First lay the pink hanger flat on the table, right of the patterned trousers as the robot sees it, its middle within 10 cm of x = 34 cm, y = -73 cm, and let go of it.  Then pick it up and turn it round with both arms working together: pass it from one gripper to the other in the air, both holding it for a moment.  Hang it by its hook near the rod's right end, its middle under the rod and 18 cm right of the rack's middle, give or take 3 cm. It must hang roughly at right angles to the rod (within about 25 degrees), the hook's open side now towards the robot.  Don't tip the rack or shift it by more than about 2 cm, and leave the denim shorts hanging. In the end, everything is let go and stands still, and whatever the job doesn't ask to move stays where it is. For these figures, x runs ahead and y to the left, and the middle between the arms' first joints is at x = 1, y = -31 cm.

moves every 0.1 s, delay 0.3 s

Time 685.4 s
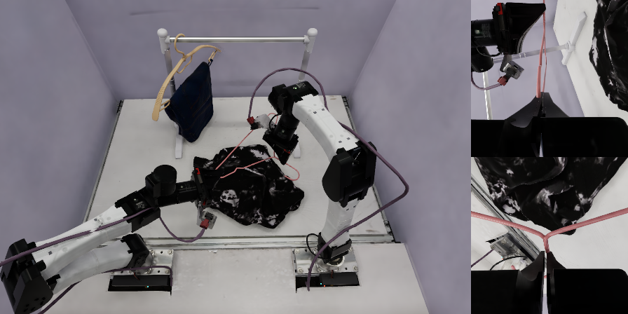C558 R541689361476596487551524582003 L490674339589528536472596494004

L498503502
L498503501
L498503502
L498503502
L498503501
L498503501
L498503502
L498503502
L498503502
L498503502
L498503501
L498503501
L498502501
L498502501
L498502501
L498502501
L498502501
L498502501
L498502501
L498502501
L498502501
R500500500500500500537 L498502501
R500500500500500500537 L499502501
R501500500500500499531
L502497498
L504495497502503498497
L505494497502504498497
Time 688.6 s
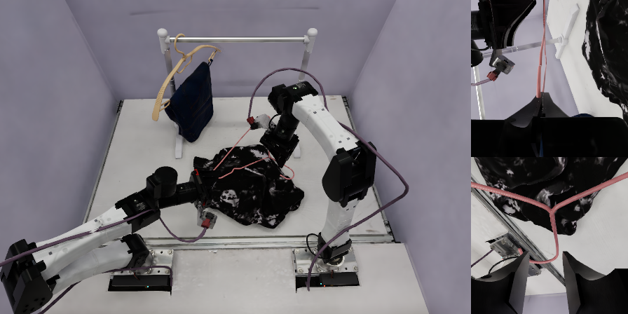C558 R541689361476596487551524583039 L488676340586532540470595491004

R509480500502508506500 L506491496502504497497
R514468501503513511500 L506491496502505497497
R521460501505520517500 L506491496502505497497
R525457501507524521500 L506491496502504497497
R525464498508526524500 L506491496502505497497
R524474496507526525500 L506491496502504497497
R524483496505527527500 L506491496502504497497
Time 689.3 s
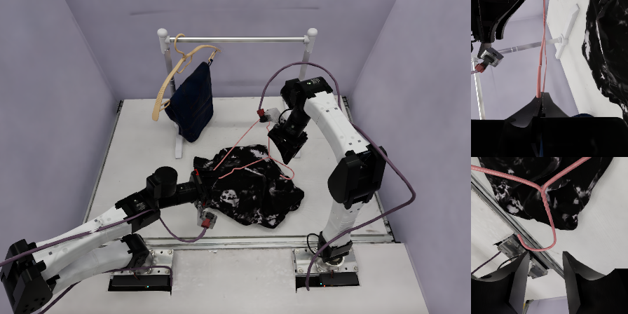C558 R546683361468594493560526576039 L488676340586532540470595491004

R524486503507527528500 L506491496502505497497
R525485509509528529500 L506491497502504497497
R525482510511528530500 L506491497502504497497
R524480511513528530500 L509489500499502492497
R524478511513528530500 L512489504497499488497
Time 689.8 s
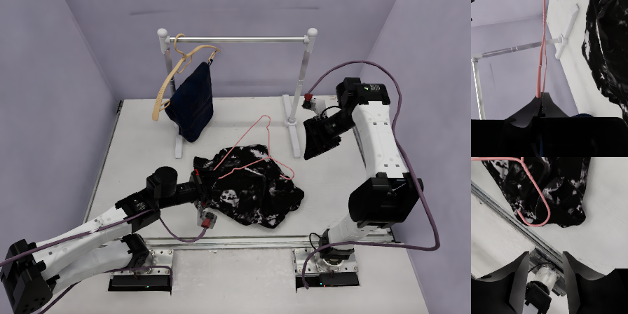C558 R559674357448584513575538554039 L488676340586532540470595490004

R517476513514527529500 L517486511493495481497
R511473516514527529500 L521482517491491475497
R503472519514526528500 L523478520489490472497
R499469521515526527500 L523473521490489469497
R500467523515528527500 L522467521490488467497
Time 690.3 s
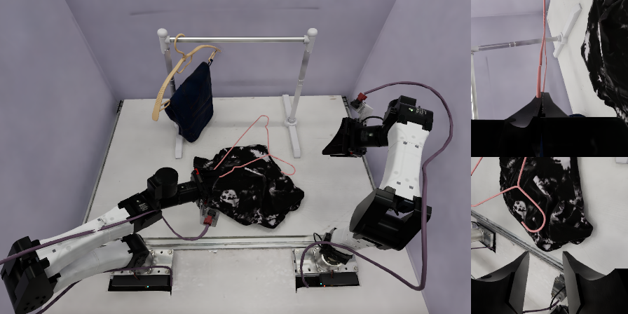C558 R573669358437562547576561522039 L489677342586528543477596483004

R503465524515529527500 L522462522491487465497
R507463526515530527500 L522464522490486464497
R509461527515530527500 L521463523490485464497
R510460527514530526500 L520459524491485463497
R513460526514531524500 L520453524492486463497
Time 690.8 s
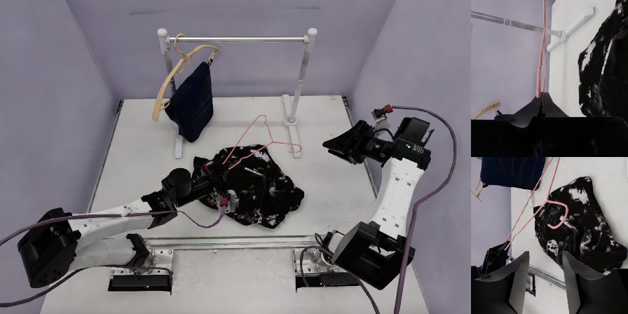C558 R571664359444541572562578504039 L496679349583518553502594465004

R514460526513533524500 L521449526493485462497
R514461524513534524500 L521451525492485462497
R516462523513536524500 L522456524491485462497
R519463522513537524500 L521461524490485463497
R521468520511534521500 L520463524490485463497
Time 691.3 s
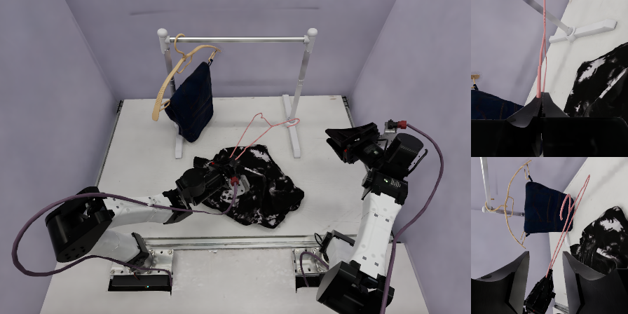C558 R570655365467517593532594494039 L502679358571505570541578453004

R524474518510531518500 L520465525490485464497
R526481514508524512500 L519467524489485464497
R524487511507517506500 L520470523489485465497
R520489508506512502500 L520473522489486466497
R513489506506508500500 L520477522488487469497
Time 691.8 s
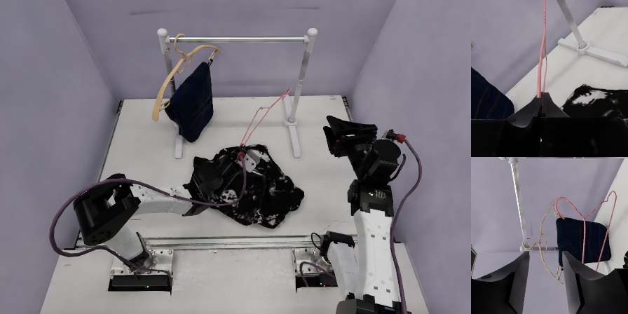C558 R569646369493507600506600494039 L509673368553496585574551456004

R510490505506505499500 L520483527490490475497
R508490505506504499500 L521486533491493480497
R506490504506503499500 L523490542495497487497
R506490504506503499500 L524492550497500492497
R506490504506503498500 L522493554499501496497
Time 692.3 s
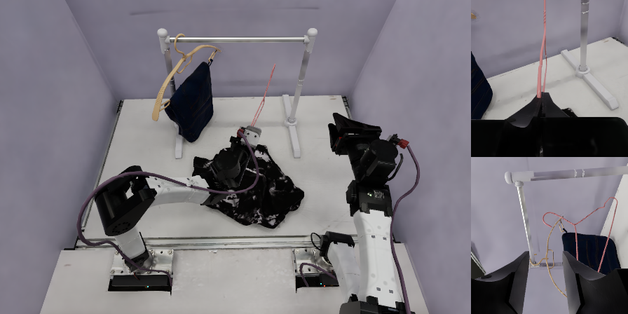C558 R573646370503506600501600494039 L514667377533493594594516469004

R506490504506503498500 L524492552501503498497
R506491504506503498500 L527490545502506499497
R505491504506502498500 L528489541502507499497
R505491504506502498500 L524485529502507499497
R505490504506502498500 L519482519502507499497
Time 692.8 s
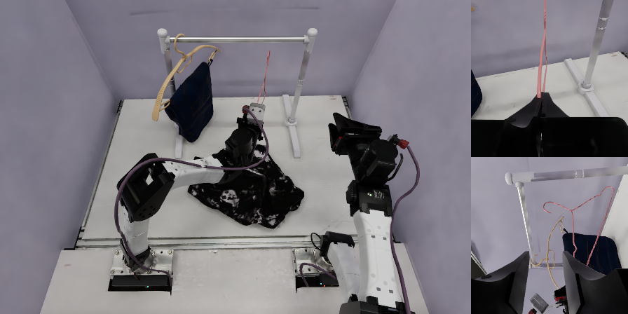C558 R573646370504506600500600494039 L519667396524495597597506476004

R505490504506502498500 L515469509503507500497
R505490504506502498500 L514457504503507499497
R505490504506502498500 L512444503504506499497
R505490504506502498500 L509435502504506498497
R505491504505502498500 L507431500504506498497
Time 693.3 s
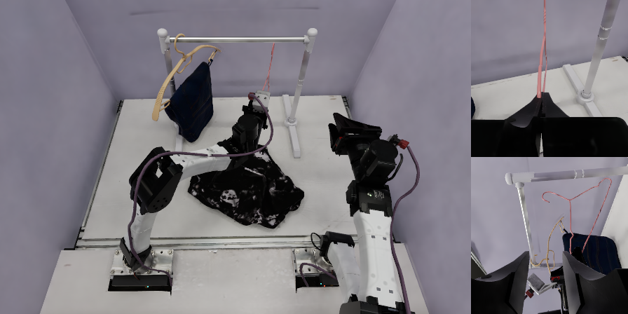C558 R573646370504506600500600494039 L523666405525497597597506475004

R505493504504502498500 L505429499504506498497
R503495503503502499500 L503435497504505498497
R503496502502502499500 L502441496504505498497
R503497502 L500453495504505498497
R503498502 L500461495504505497497
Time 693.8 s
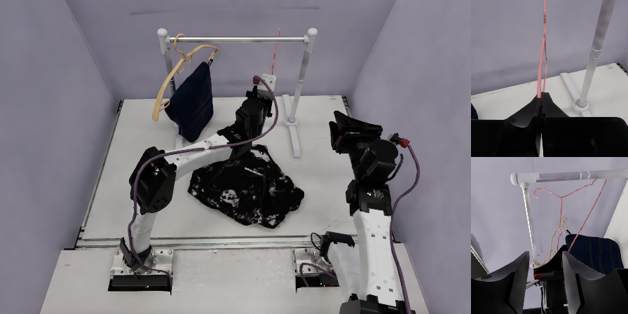C558 R573644371504503600501600497039 L526652407526498597596507474004

R502497501 L500465495505505497497
R502497501 L501464496506505496497
R502498501 L501462496507505495497
R502497501 L501461496507505495497
R502497501 L501461496507505495497
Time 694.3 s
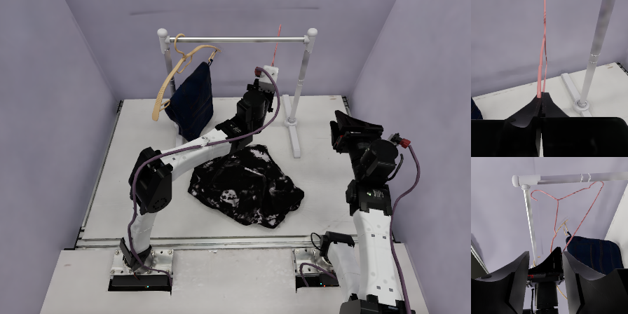C558 R574644371505503600501600497039 L526648407526501597596509474004

R502497501 L501461496507505495497
R502498501 L501461496507505495497
R501498501 L501461496507505495497
R501498501 L500462496506504495497
R501498501 L499467497506503495497
R501498501 L498479498504502497497
R501498501 L500493500
R501498501 L502501501
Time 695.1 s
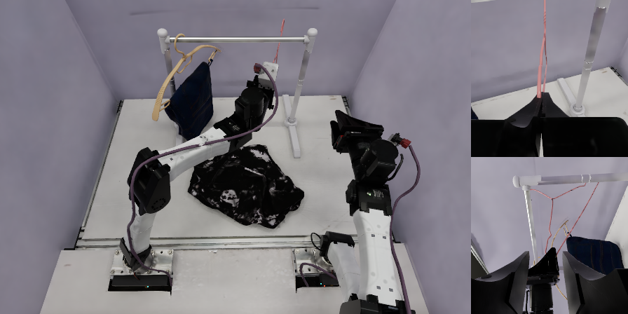C558 R574644371506502600501600497039 L526644406529498596596507471004

R501498501 L502503501
R501498501 L502503502
R501498501 L502503502
L501503502
L502503502
L501503502
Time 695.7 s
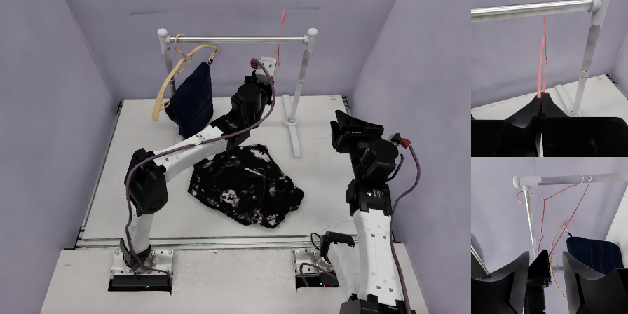C558 R574644371506502600501600498039 L525638406530494595595505470004

L501503502
L501503502
L501503502
L502503501
L503504499502499500497
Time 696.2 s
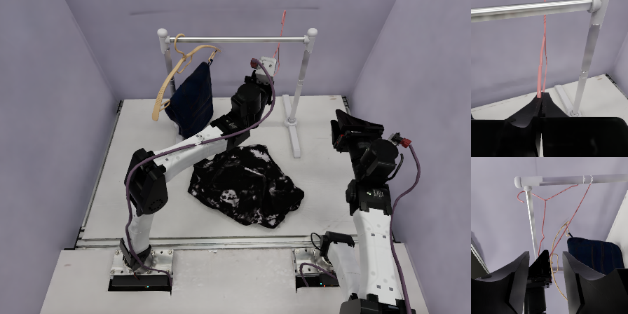C558 R574643371506502600501600498039 L525638406530494595595505470004

L505505496
L510507488505497499497
L514514482506495498497
L519519476507494498497
L522522473507493498497
L517521480506493498497
L513526489504493499497
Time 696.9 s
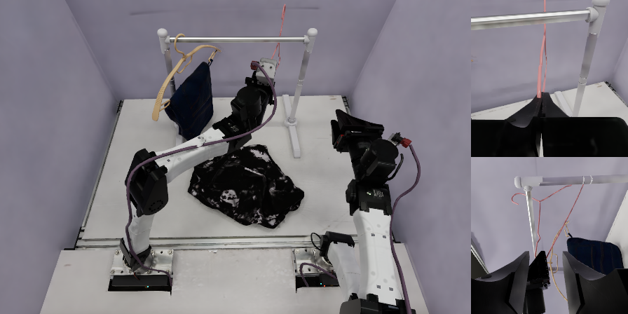C558 R574643371506501600502600498039 L527636403528487595596504472004

L508530498501494501497
L506527500500496502497
L506526500499498503497
L507526500499499503497
L508526500498499503497
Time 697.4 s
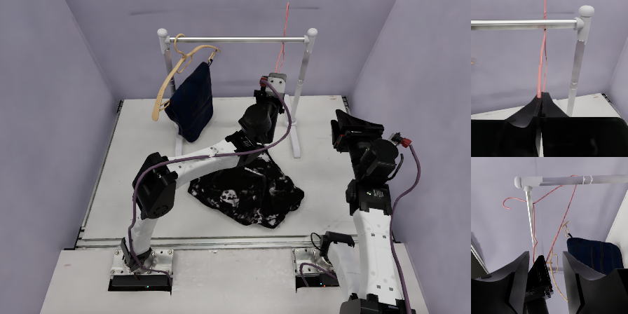C558 R574643371506501600502600498039 L531635396522478595597501477004

L508525500498499503497
L509525500498500503497
L509525500498500504497
L509525500498500504497
L509525500498500504497
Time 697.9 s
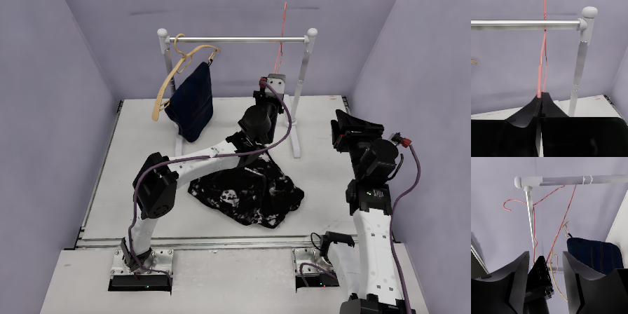C558 R574643371506501600502600498039 L530636396520477595598500479004

L509525500498500504497
L509526500498500503497
L509525500498500503497
L508523499497500504497
L506519500497500504497
L505516500497500504497
L505516500498500504497
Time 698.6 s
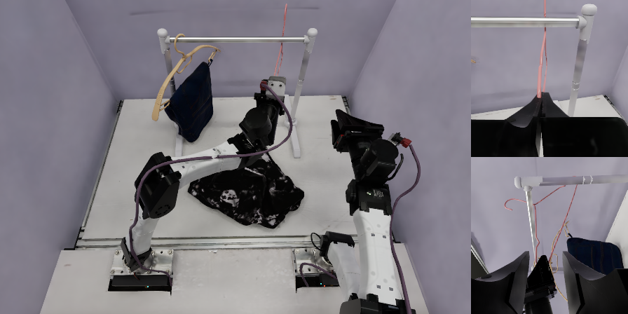C558 R574643371506501600502600498039 L531637396520477595598500479004

L505516500498500504497
L505516500498500503497
L505516500497500503497
L505517500497500504497
L505518500497500504497
L505518500497500504497
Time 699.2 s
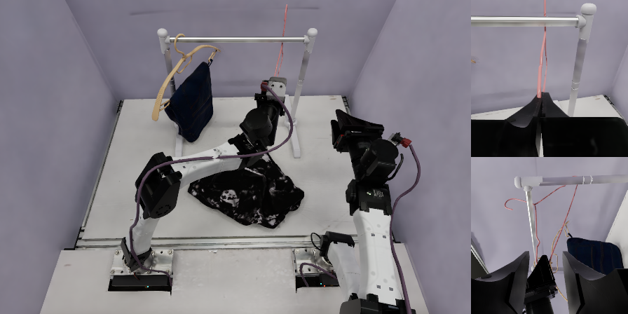C558 R574643371506501600502600498039 L531637396520476595598500479004

L505518500497500504497
L505518500497500504497
L506521499498500504497
L507523499499500503497
L509527497501499502497
L509527496503499501497
L509528494505498500497
L508527493507498499497
L507524494507498498497
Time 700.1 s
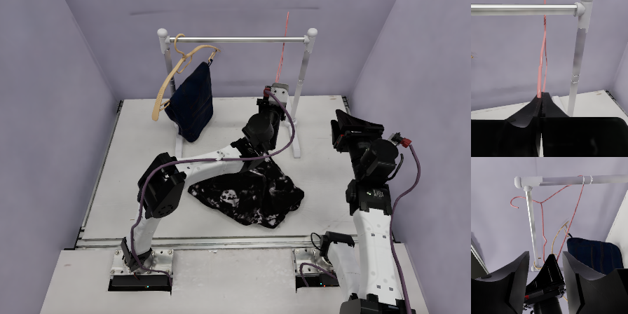C558 R574643371506501600502600498039 L533642396521478595598503479004

L505521494508498497497
L502517497507498497497
L500514499507499497497
L499514501506499497497
L499514502505500498497
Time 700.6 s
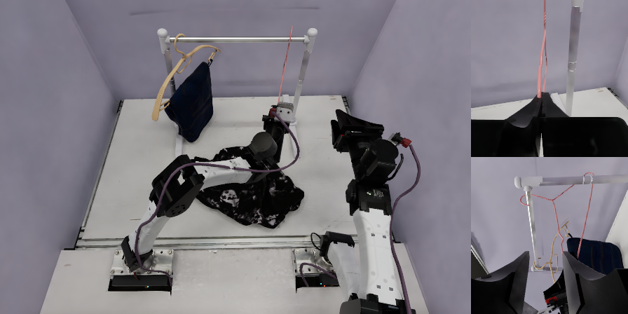C558 R574643371506501600502600498039 L537656393520472594598505481004

L500515503505500499497
L500517503505501499497
L501517504505501500497
L502516504505501500497
L502513503505502501497
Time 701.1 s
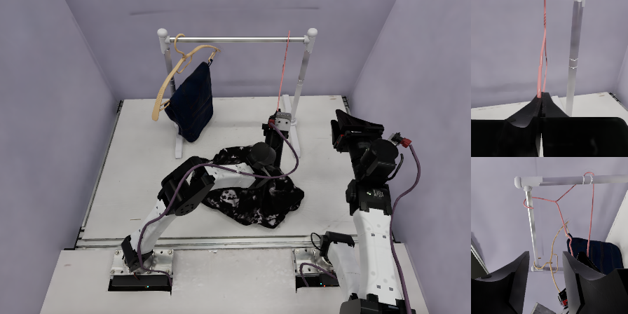C558 R574643371506501600502600498039 L537662393517466592598503483004

L502508503504502500497
L502503503503502501497
L502502503502501501497
L502501504502501502497
L503501504502501502497
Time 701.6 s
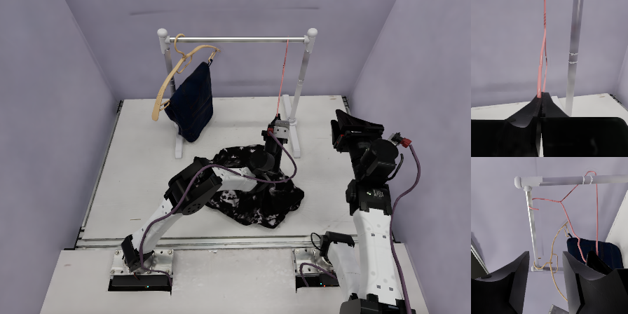C558 R574643371506501600502600498039 L537667393517462591598501483004

L503501504501502502497
L503501504
L503501504
L503501504
L503501504
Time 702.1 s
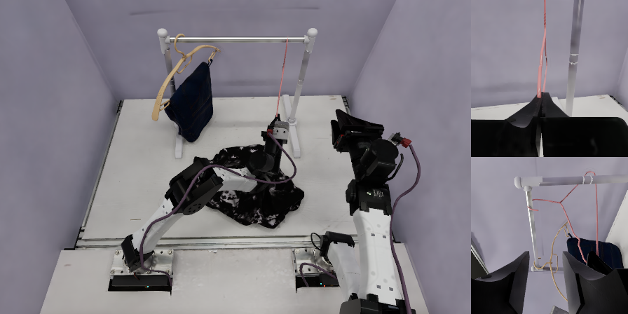C558 R574643371506501600502600498039 L537668393516461591599501483004

L503501504
L503501504
L502501503
L502502502
L502502501
L502502501
L502502501
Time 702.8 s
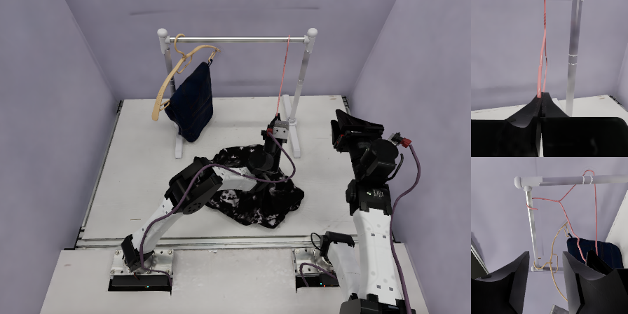C558 R574643371506501600502600498039 L537667394518460590598502482004

L502502501
L502502501
L502502501
L502502501
hold
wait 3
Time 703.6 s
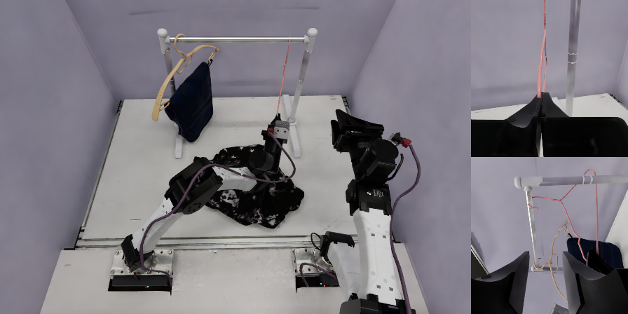C558 R574643371506501600502600498039 L538668394519461590598504481004

L500499500500500500540
L500499500500500500540
L500499500500500500540
L500499501500499500510
L500500501500499500506
L500500501
hold
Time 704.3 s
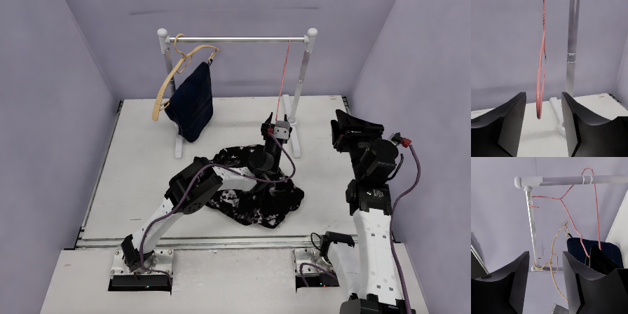C558 R574643371506501600502600498039 L538668394519461590598504481046

L499498500
L499497500
L498498500
L499498500
L499498500
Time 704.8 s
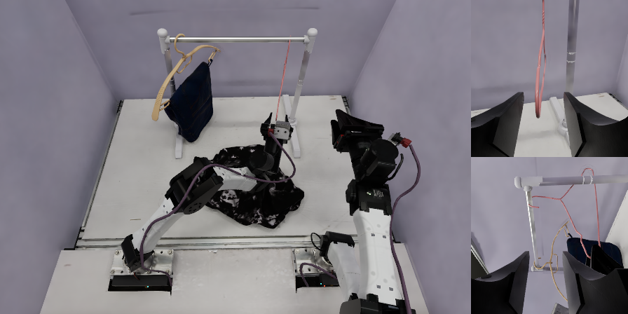C558 R574643371506501600502600498039 L538668394519461590598504481049

L498497495499499500500
L497497491497499500500
L494496479494499501500
L490495469491499501500
L487489457488499501500
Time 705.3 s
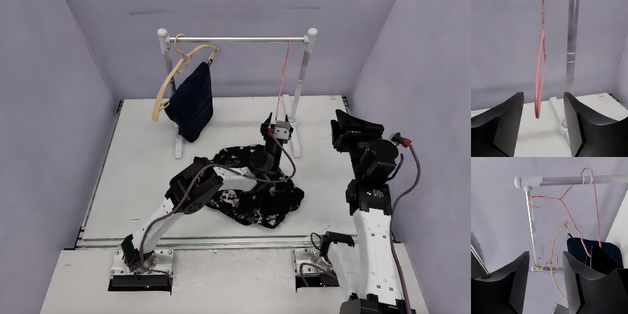C558 R574643371506501600502600498039 L538668394519461590598504481049

L486475450488499498500
L483471450488497497500
L480477453487496498500
L481488464488496499500
L483497473490496501500
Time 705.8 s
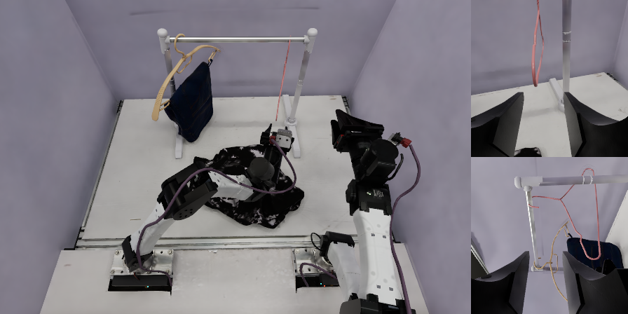C558 R574643371506502600502600498039 L537670383523472593597508479049

L486500486493496501500
L488501492495496501500
L489499495497496500500
L490495494498497499500
L490493494498498498500
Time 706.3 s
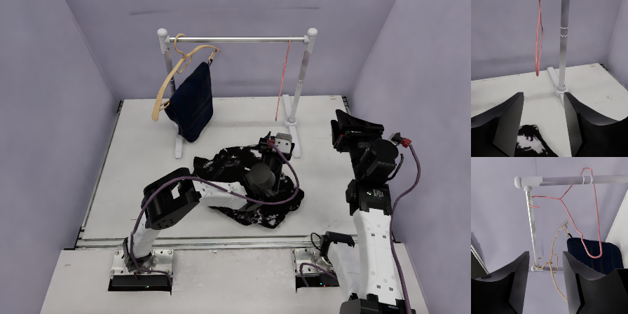C558 R574643371506502600502600498039 L535666372522481596598505479049

L491493494
L491493494
L490491494
L490491494
L490491494
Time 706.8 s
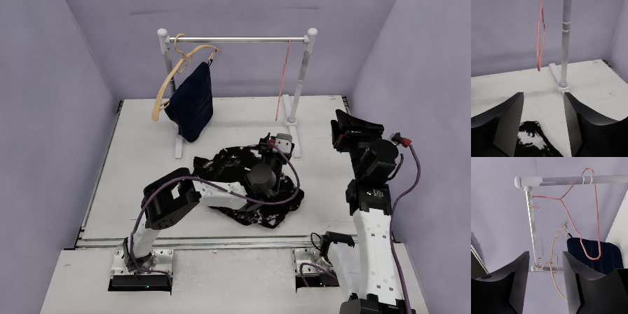C558 R574643371506502600502600498039 L535667372521483596598505480049

L490490494
L490490494
L490490494
L490490494
L490490494
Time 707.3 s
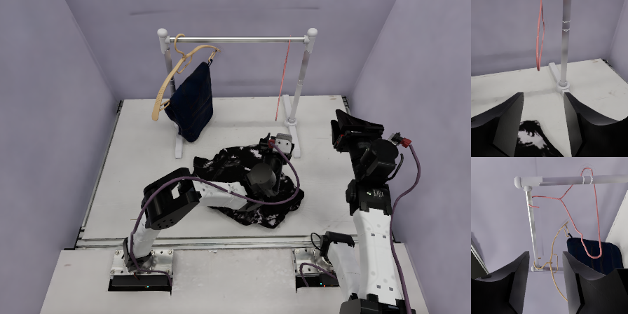C558 R574643371506502600502600498039 L535667372521484596598505480049

L491490494
L495492496
L498497498
L499503499
L500504500
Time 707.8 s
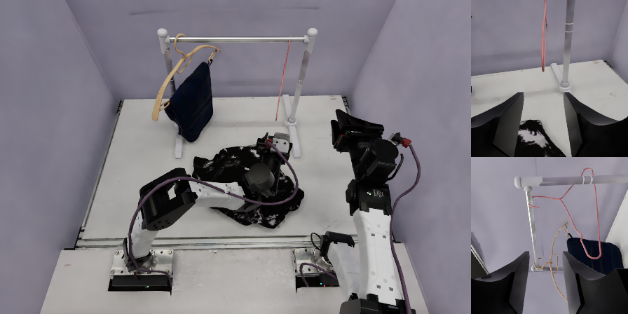C558 R574643371506502600502600498039 L533666371520484597598504481049

L500504500
L500503500
L500503500
L501503499
L500503500
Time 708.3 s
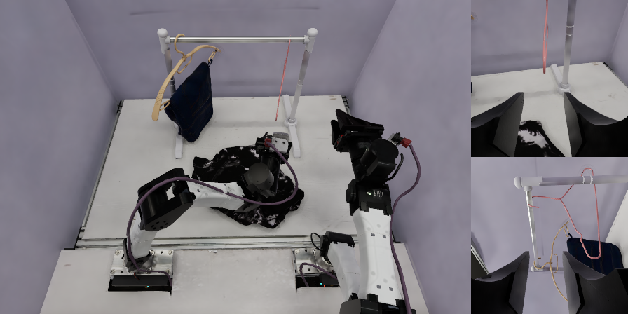C558 R574643371506502600502600498039 L532664371519484597598503481049

L500503500
L501503500
L501503500
L501503500
L500503500
